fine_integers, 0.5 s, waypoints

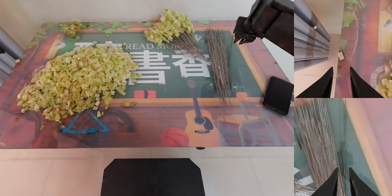R 709 -368 72, 34 -14 -93, -38 -92 0, 19. L 643 618 89, 52 5 -85, 11 -99 0, 29. Base. Camera 220 25 441, 50 0 -87, -1 -100 -1
70931,-36809,7235,29585,-5845,5654,1895,64294,61795,8914,-29943,-1599,-8515,2908,0,0,0

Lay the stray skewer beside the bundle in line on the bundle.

71843,-37869,2614,29529,-6075,5304,2002,64298,61786,8916,-29943,-1599,-8527,2968,-18,-6,0
